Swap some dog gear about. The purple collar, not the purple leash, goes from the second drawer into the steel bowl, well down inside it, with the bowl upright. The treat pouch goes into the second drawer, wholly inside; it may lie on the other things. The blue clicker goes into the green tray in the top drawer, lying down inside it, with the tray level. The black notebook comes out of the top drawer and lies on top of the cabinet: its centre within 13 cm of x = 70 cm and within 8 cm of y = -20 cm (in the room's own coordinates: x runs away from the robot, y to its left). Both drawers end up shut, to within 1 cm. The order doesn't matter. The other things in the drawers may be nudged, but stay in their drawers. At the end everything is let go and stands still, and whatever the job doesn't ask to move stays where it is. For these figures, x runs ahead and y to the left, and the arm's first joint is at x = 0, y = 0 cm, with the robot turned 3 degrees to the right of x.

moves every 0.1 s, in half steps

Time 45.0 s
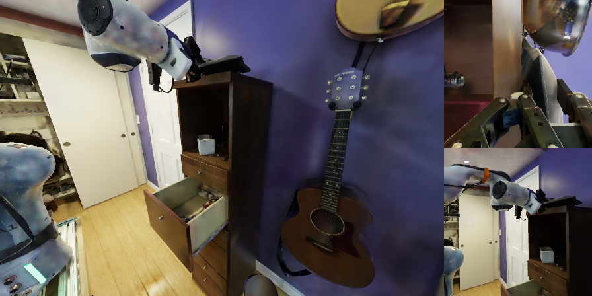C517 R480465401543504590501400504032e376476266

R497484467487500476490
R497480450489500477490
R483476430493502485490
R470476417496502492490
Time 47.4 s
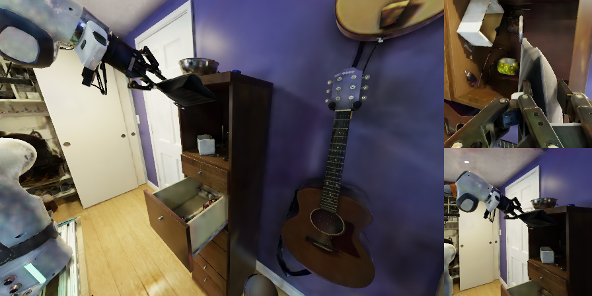C517 R446483383552545572527411536032e309479286

R494588506476512519490
R492598510473512522490
R498580506477510517490
R501582504477510517490
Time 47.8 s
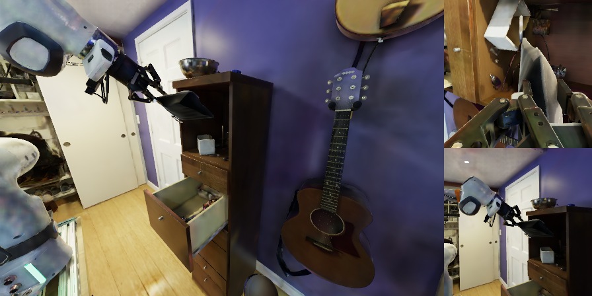C517 R444495386550556566535417545032e307478291

R501586504477510517490
R500598506476510519490
R501580503479510516490
R504582499479510516490e505476546
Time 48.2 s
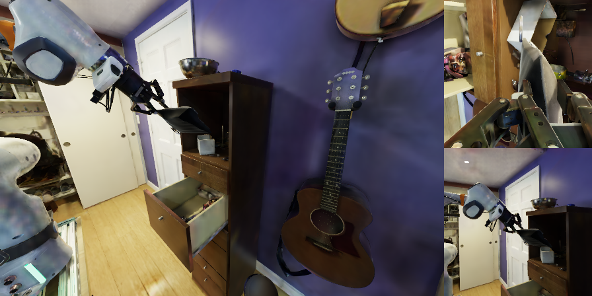C517 R442507389546566560542425551031e308475295

R506586500478508515490
R506598500478508515490
R509580499481508512490
R511584500483508513490
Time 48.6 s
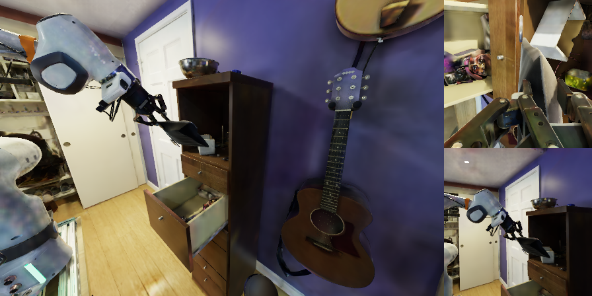C517 R441519391542574553547433557031e310471300

R515586499483508513490
R517596500481508512490
R520578497484508509490
R522582497484508509490
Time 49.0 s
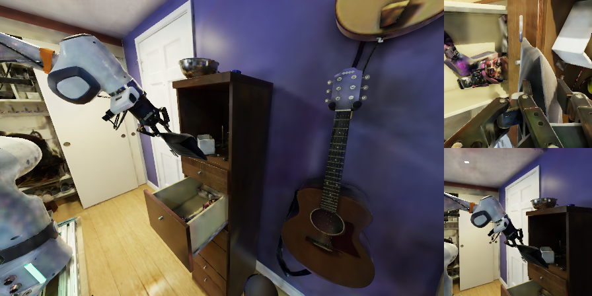C517 R441531392537580548551440562031e315467304

R522586497484508509490
R522596499481508510490
R520580497484508509490e543464552
R520582499484508509490
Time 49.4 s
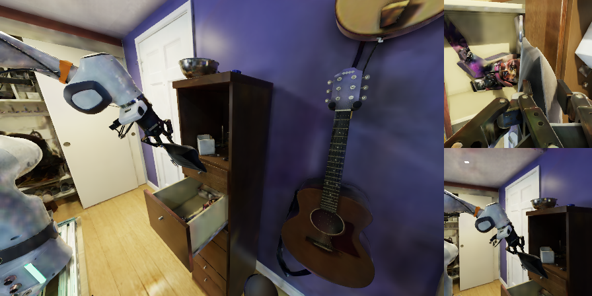C517 R441543393533585541554447565031e321462309

R522586499484508509490
R520594503485508512490
R520578503488506509490
R519582505488506510490
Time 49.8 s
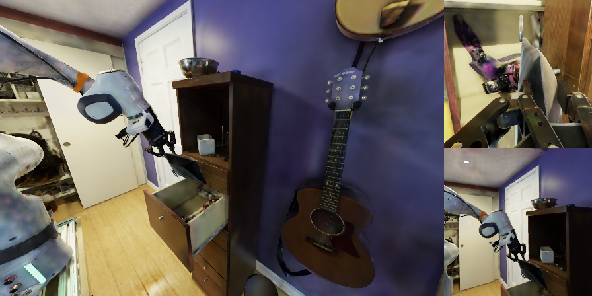C517 R442555394529589535557454568031e329457315

R521584506488506510490
R523592508486506510490
R523572508488506509490
R524576511491506507490
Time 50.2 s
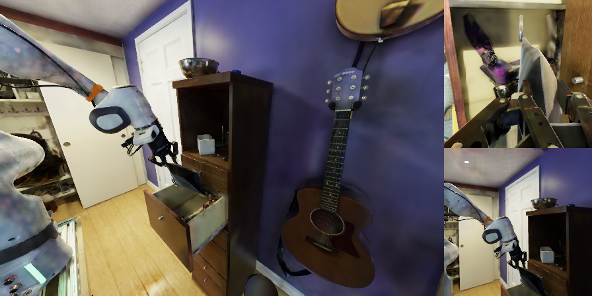C517 R442567394525592530560461570031e339454321

R526580511492504506490
R526592511492504506490
R525602513494504506490
R526606516496504505490
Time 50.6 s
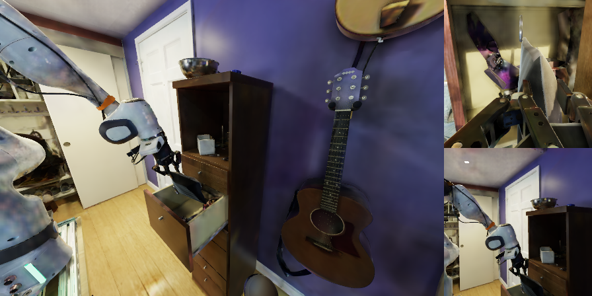C517 R443580395523593527561464571031e352452328

R526602516
R526598516
R524588515
R522576514
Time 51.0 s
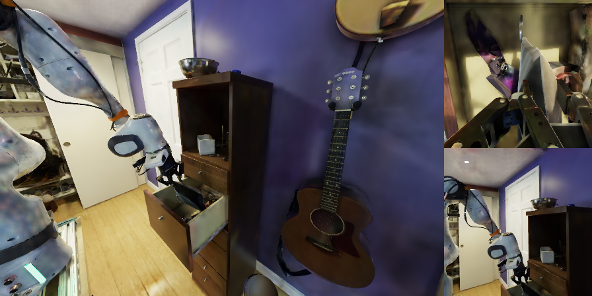C517 R445593397523594526562466570031e368452334

R520564516
R517552512
R516542510
R514532507
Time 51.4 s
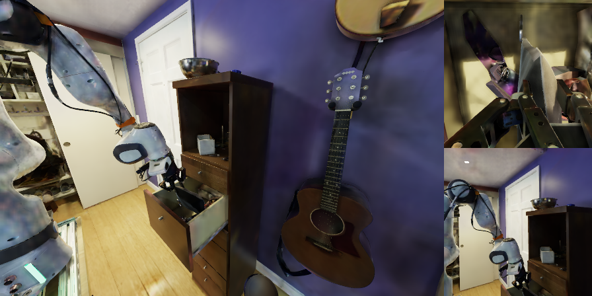C517 R446600398522594525562466571031e378455339

R513526505
R514524503
R514524503
R513524500
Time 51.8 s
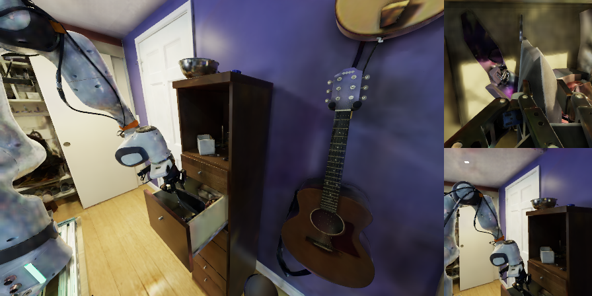C517 R446604399522594526562466571031e382456340

R513520500
R511514500
R511512498
R511510498
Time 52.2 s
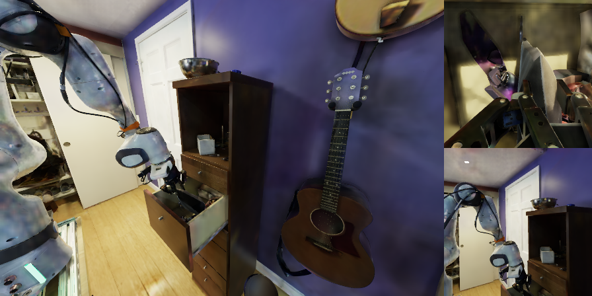C517 R446604399522594526562466571031e384457341

R512510496
R512510496
R512508496
R510508495
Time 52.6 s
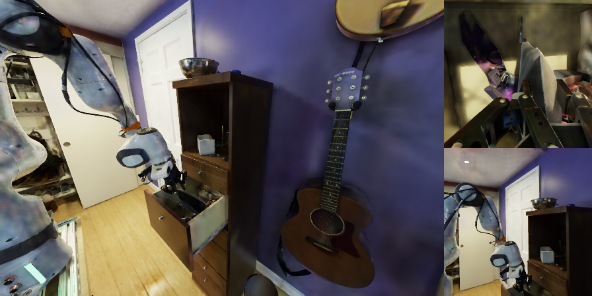C517 R447605400522594526562465571031e385457341

R509508493
R505506491
R501506490
R501506490
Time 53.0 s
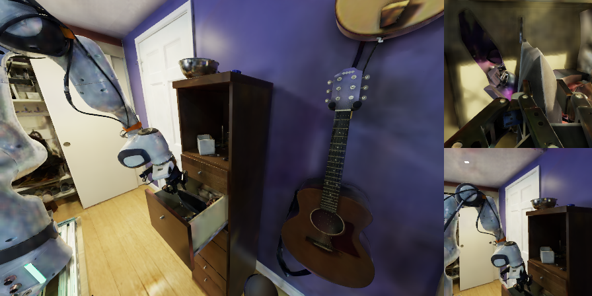C517 R448605400523594527562465571031e386458341

R500506489
R499504491
R499504491
R499504491
R499504491
R499504491
R499504491
R499504491
R499502491497502501538
R499502491497502501538
